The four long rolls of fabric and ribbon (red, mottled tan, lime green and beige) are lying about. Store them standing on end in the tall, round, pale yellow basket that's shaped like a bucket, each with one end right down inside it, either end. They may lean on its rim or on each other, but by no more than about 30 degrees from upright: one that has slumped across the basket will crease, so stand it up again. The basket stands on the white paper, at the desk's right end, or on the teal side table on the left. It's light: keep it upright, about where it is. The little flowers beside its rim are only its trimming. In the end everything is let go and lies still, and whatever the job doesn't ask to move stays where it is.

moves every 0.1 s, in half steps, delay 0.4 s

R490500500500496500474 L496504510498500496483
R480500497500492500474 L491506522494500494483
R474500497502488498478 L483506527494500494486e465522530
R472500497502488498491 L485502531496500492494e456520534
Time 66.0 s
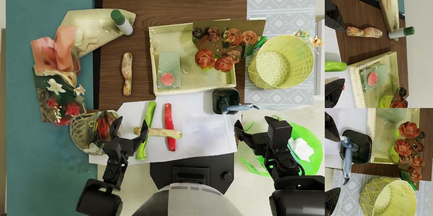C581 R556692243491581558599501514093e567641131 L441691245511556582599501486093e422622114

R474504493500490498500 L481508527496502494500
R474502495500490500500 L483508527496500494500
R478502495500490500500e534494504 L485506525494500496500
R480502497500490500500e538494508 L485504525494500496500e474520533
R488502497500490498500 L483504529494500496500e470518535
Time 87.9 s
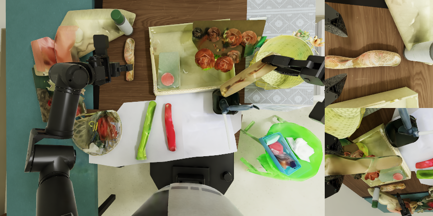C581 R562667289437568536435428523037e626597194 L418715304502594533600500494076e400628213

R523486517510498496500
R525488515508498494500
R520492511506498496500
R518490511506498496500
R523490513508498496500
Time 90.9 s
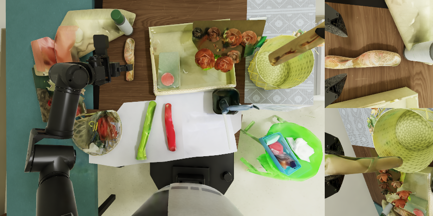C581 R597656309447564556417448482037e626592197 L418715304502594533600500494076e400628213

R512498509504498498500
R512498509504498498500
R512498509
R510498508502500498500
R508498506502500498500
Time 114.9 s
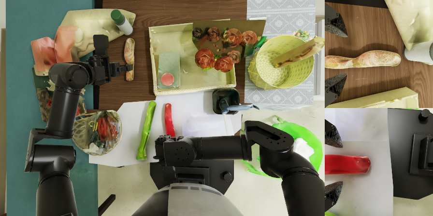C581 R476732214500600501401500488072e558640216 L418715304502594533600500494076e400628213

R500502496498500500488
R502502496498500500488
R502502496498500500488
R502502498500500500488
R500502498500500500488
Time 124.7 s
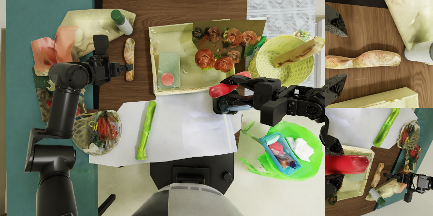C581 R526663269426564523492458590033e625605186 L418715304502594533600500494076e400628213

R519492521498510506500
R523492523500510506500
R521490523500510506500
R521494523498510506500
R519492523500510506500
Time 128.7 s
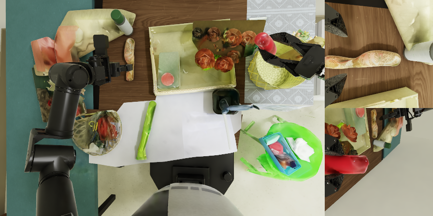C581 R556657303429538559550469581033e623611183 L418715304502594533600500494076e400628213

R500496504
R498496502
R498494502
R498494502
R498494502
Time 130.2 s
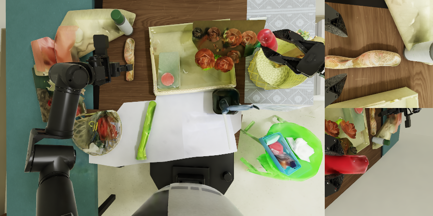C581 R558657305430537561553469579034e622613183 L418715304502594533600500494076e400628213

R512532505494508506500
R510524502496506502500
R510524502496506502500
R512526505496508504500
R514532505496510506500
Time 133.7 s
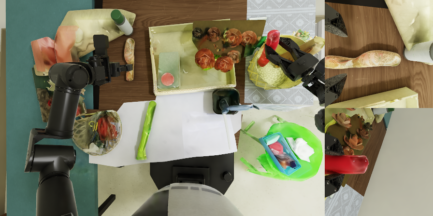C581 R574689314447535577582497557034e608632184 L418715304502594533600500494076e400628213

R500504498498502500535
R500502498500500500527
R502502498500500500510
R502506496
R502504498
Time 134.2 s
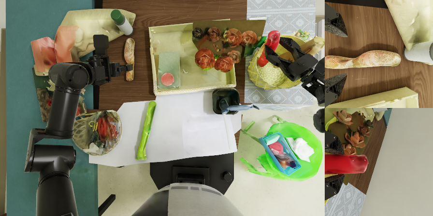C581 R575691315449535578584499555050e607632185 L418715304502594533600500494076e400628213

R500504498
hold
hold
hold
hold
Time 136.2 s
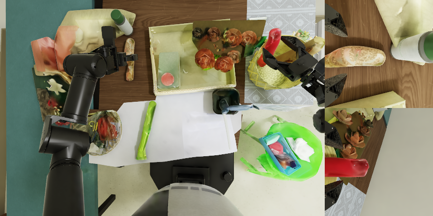C581 R575691315449535579584499555068e607632185 L421726319502593537600500495076e413625226

L506514502e512502505
L504514504
L506512502
L506508500502500500494e502502500
L504502500502500500494
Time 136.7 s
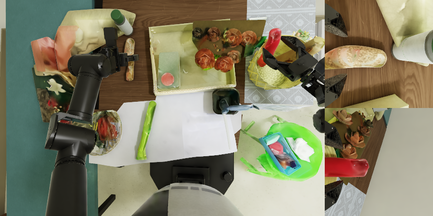C581 R575691315449535579584499555068e607632185 L421731320502593537600500495076e418625228

L496502498500502502488
L498500500500500500488
L500500500500500500488
L502500500500500500488
L500500500500500500488
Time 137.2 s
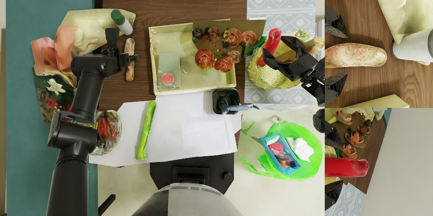C581 R575691315449535579584499555068e607632185 L422733320502592538600500495071e419625229

L500500500500500500488
L500500500500500500488
L500500500500500500488
L500500500500500500488
L500500500500500500488
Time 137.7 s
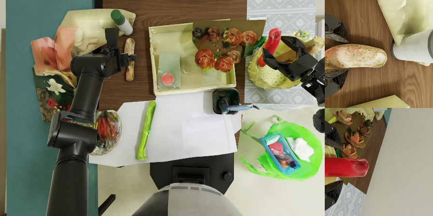C581 R575691315449535579584499555068e607632185 L421733321502592538600500495052e419625229

L500500500500500500488
L500500500500500500488
L500500500500500500494
L500502500500500500494
L500502500500500500494
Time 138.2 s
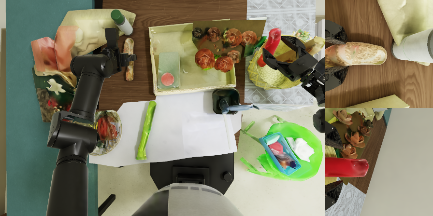C581 R575691315449535579584499555068e607632185 L422732321502592538600500495039e419625229

L500500500500500500504
hold
hold
R502494494 L502488500502498494500
R505490488500502502500 L504476498502494490500
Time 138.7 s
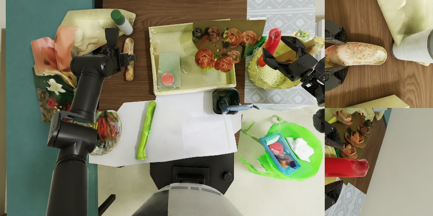C581 R575691315449535579584499555068e608632184 L422732321502592538600500495039e419625229

R509486486500504504500 L498470502505492488500
R509488484 L502468504505492486500
R509488486498502504500 L500468502505492488500
R505484484498504506500 L502468502505490484500
R501480480498506506500 L508468502505490480500
R497480478498506508500 L506470502507488480500
R497486484500504506500 L502478502505492488500
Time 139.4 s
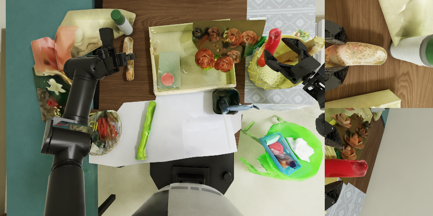C581 R576688312449534579584501553068e610631181 L423727320508591541600491500039e413627224

R493488486500504504500 L502480500505492486500
R489484485498506506500 L510474502505490482500
R485480481498506508500 L508472502507486480500
R489486487500502506500 L504480504505492486500
R487490487498502506500 L504482502505492486500
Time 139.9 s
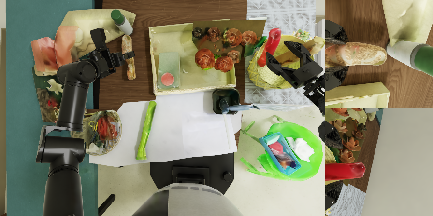C581 R576685308451532581586506550068e612629176 L425722320517588545597478507039e408629219

R482486489498506508500 L512476503505488482500
R477484487498506508500 L512474501505488480500
R484492489 L506482502505492488500
R482492491500502504500 L506482502505492488500
R480490491498506506500 L516476503505490482500
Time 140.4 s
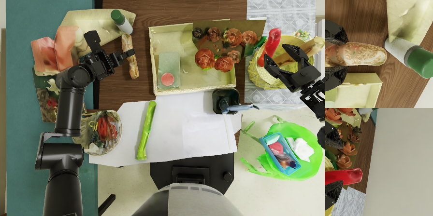C581 R573681305453531583588512545068e614627172 L429716320527582551591461515039e405631214

R472486489498506510500 L516474503505488478500
R480490491500502506500 L512482503505492486500
R482492493498504506500 L514484501505492486500
R478490493498506508500 L522478501505490480500
R470488491498504510500e487514483 L522478501505488478500
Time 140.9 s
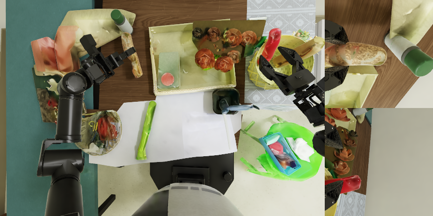C581 R569678303455530584589517541068e614627169 L432712320533577555584449520039e404634209

R480494491498502506500e489512487 L514484503505492486500
R482490493500504506500 L516484501505492486500
R478490493498506506500 L520478503505490482500
R470490491498506508500 L524478499505488480500
R480492493500502506500 L516484501503492486500e519518483
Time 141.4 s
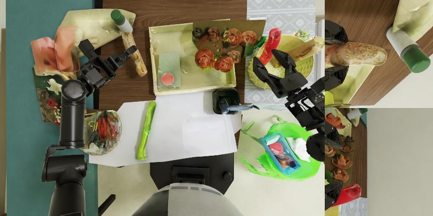C581 R562676300456528585589524538068e612629166 L436707320540568561572435525039e405638203

R478494491498502508500 L518484501503492484500e521518485
R476492493498504508500 L520478503505488480500
R470488491498504508500 L524480499505488480500
R478494493498504506500 L518486499503492486500
R478494493498504506500 L518484501503492486500
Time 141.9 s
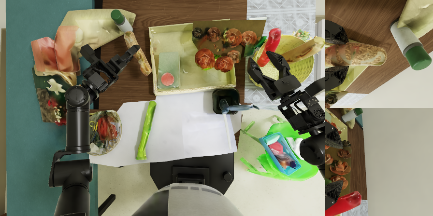C581 R558674299459527587590529534068e610631163 L441703320544561567560425528039e408642198

R476494491496504508500 L520478503505490482500
R472490489496504510500 L526480499505490480500
R478492491498502506500 L518484501503492484500
R476494491498502506500 L520482501503492484500
R476494491498504508500 L522480503505490482500
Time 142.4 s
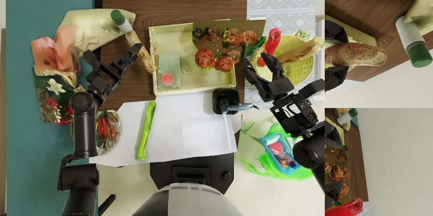C581 R552672298461526588589535529068e608632162 L446700320546552572546417531039e412646194

R472492491498504508500 L526482499505488480500
R478494493498504506500 L520484499503490484500
R478492491498502508500 L520482501503492484500
R476492489496504508500 L522480503505490482500e509506482
R474492491496504508500 L526480499505488480500e509506480
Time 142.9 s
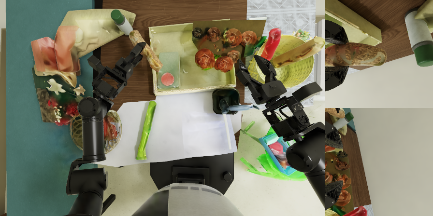C581 R547670296462526589588541525068e605634160 L452696320547543577530410531039e417649189

R474492491498502508500e480514489 L526490493503494486500
R478494491498502506500e478514489 L526488497503494484500
R478492491498504506500 L526482501503490482500
R478490493498504508500 L528480499503490482500
R476492491498504508500 L524482499505490484500e503502484
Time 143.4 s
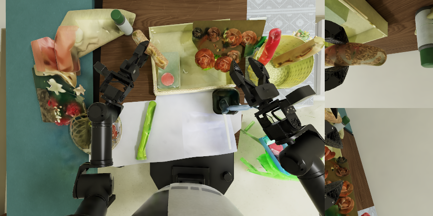C581 R541668294464526590586547521068e602636158 L457693319545534582514406531039e422651185

R478492491496504506500 L522482501505490482500e495500486
R476490489496504506500 L530488493503494484500
R476490491498502508500 L530486495503492484500
R476492491498502508500 L528484497503490484500
R478492491498504508500 L528482499503490482500e500500490
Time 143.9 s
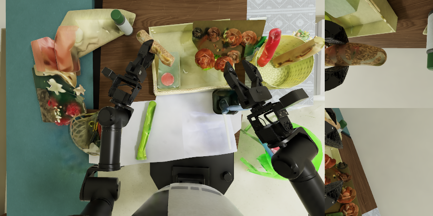C581 R536666292466526590584552517068e598639156 L463689319542525587496404529039e427653181

R476490489498504508500 L528482499503490482500e492500494
R476492489496504506500 L532486494503494486500
R478490491496502506500 L532486494503494484500
R476490491498502508500 L530484497503490484500
R478490491498504508500 L528484499503490484500e504500496
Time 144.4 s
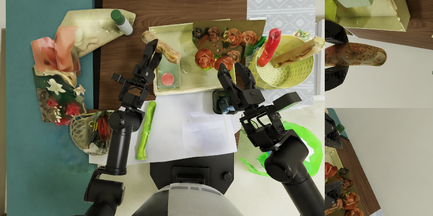C581 R531664290467526591581557513068e594641155 L469686319537517591480406526039e430654178

R478490489496504506500 L532482498503492482500e496500500
R478490491498502506500 L532484496503494486500
R484492493 L522486497502494490500
R486494493498502504500 L522486497503494488500e498500504
R484492491496504506500 L522486499503492486500e494500506
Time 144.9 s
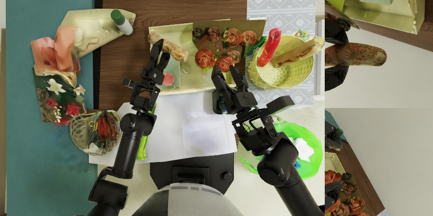C581 R526662288469527591578562508068e590643153 L476684318531511594465409522039e434654176

R478490489496502508500 L532484498503494488500
R478490489498502508500 L532482498503492486500
R484494493e480506491 L522484499503492488500
R484494493498502504500 L522488497501492488500e496500510
R486492493496502504500 L520488497501492486500e489498514
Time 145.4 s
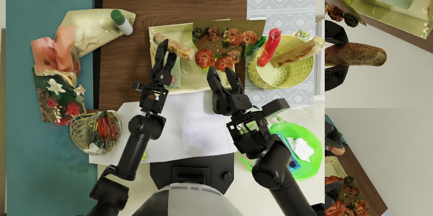C581 R522661287470528591575566505068e586645152 L481681317526507596454413518038e435654176

R482490491496502506500 L534482496503496488500
R484490491498502506500 L526484499502494490500
R484492493 L522488499502494490500e505500512
R490494496498502502500 L516494499500494492500e489498518
R492494498 L516492499500496494500
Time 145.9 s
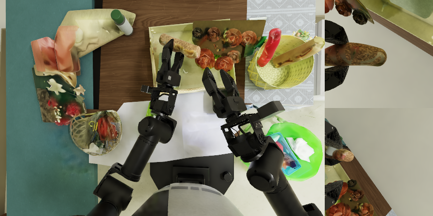C581 R518659285470529591572569502068e582646151 L487679316519503598443419514038e438655177

R490494500500500502500 L518488499502498494500
R492494500 L516488501502496494500
R494494500500500502500 L514492501500496494500e487498521
R494494502 L512492501e479496525
R494494502500502502500 L514486501504500500500
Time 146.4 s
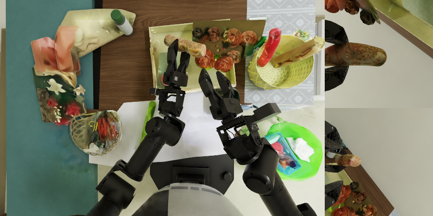C581 R515658284471529591570571500068e580647150 L491677316514502599437423510038e439655179

R494494500 L512488501502498496500
R494496500e512500511 L510494498500498494500e491498518
R496496500e513500513 L508494500e485496523
R494498500498498502500 L510490500502498498500
R496498500 L510490500
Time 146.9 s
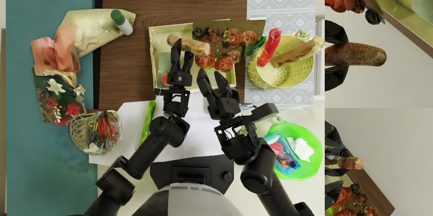C581 R514657284471529591569572499068e578647151 L494675315512500599434426508038e439654182

R496494502 L512492501502498496500e495496520
R496494502 L510494500502496496500e489496524
R494494502500502502500 L510492500
R494494502 L512494499500498496500
R496496500e508500508 L504496500
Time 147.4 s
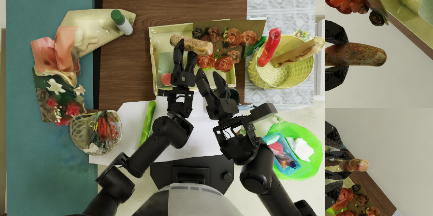C581 R513657284471530591568573498068e579647152 L497675315509500600430429507038e439654184

Re512498509 L502498502e491496516
L496500502e485496515
L500494504
L500496502
L498496502
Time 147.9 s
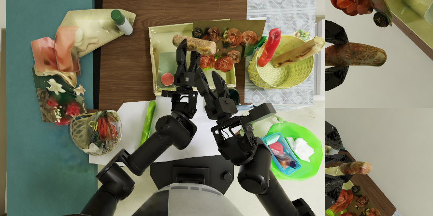C581 R512656284472529591568574497068e579648153 L499674315507499600429430505038e439653187

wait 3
R501502512500500502500
R501506524498502504500
R503506530
R501504530500502504500
R503504530500504506500
R503504530498504506500
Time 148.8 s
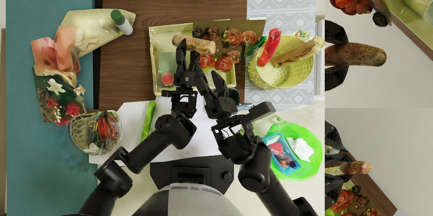C581 R512656285471530591567574497068e579648154 L499674315507499600428430505038e437653189

R501502530e502504532
R501502528500502504500e508502532
R499504524
R499504520500500502500
R499502518500502502500
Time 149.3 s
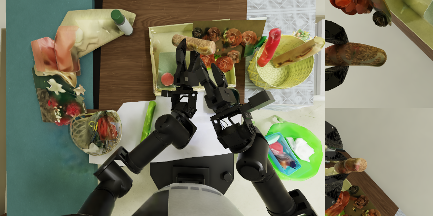C581 R512658292472531591564577494068e576650159 L499674315507499600428430505038e437653189

R499500516
R499500514e507500518
R499500514e511498521
R497502512
R499500512
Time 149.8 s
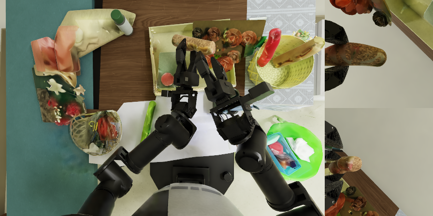C581 R512659298473530591563578493068e576651165 L499674315507499600428430505038e437653189

R500500510
R498500510
R498500510
R497498512e509498516
R499498512e511498519
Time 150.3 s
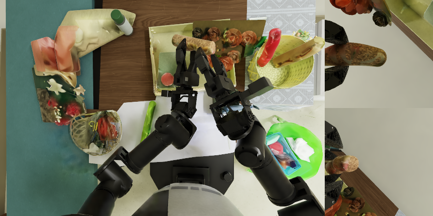C581 R512660301473530591563578493068e577651169 L499674315507499600428430505038e437653189

R500500510
R498502508
R498502510
R498500510
R498498510
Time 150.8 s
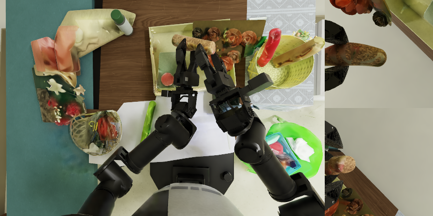C581 R512660303473530591562578493068e578651172 L499674315507499600428430505038e437653189

R498498506500500502494
R498498502500500502494e508498506
R500498500500500502488e508498504
R500500500500498500488
R498500500500500500488
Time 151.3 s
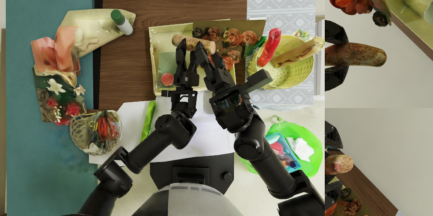C581 R512660306473530591562578493068e577651174 L499674315507499600428430505038e437653189

R500498500500500500488
R500498500500500500488
R500500500500500500488
R500498500500500500488
R500498500500500500488
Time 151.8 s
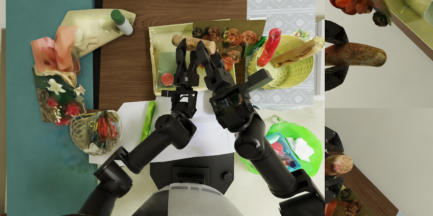C581 R512660306473530591562578493053e578651175 L499674315507499600428430505038e437653189

R500498500500500500488
R500500500500500500488
R500500500500500500488
R500500500500500500488
R500500500500500500494
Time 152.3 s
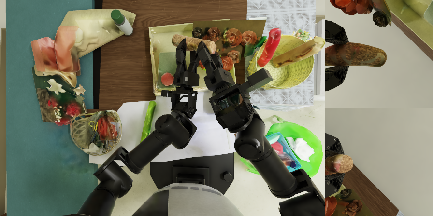C581 R512660306473531591562578492034e578651175 L499674315507499600428430504038e437653189

R500500500500500500494
R500500500500500500494
R500500500500500500504
hold
hold
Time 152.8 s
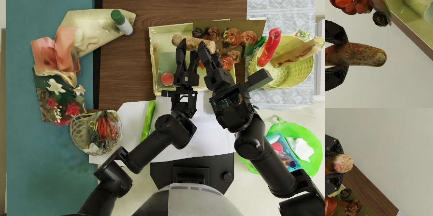C581 R512660306473531591562578492031e578651175 L499674315507499600428430504038e437653189

L500500500500500500538
L500500500500500500538
L500500500500500500529
L500500500500500500512
hold
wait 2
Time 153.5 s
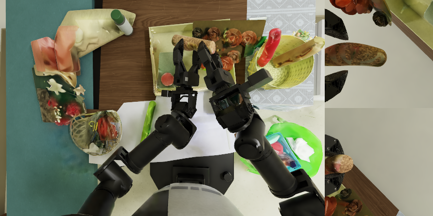C581 R512660306473531591562578492031e578651175 L499674315507499600428430504068e437653189

hold
L501500488
L499500476
L498504468
L496504468
L497504470e478500491
L497504470e476498493
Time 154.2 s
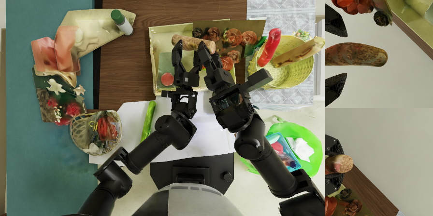C581 R512660306473531591562578492031e578651175 L499673314507499600428431504075e437653188

L499500470
L499502472
R510496498500498496500e522492507 L497506474500502502500
R522490499498496494500e536488510 L495508476500502504500
R528486499498496492500 L493510476498502504500
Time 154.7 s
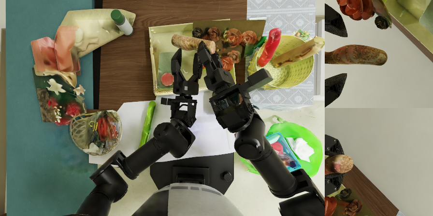C581 R512660306473531591562578492031e579651175 L498673306507499600428430504075e433653185

R528484501500496492500 L495510474498504504500
R528486499500496494500 L495508474
R530486499498496494500 L495510474498504504500
R528486499498496492500 L495508474
R528484499498494490500 L495512482498504506500
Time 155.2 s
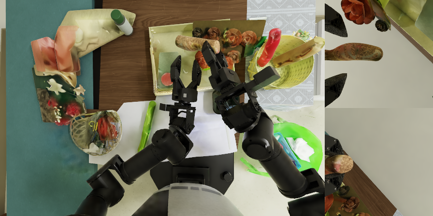C581 R515659305472533590565576493031e584649176 L497674301508499600429429505075e430654181

R526482499498494490500 L495514488498508510500
R528480501498496490500 L492512494498508510500
R526482499498494492500 L492512494498508510500
R528482499498494492500 L496510494498508510500
R528482499498496490500 L494512494498508510500
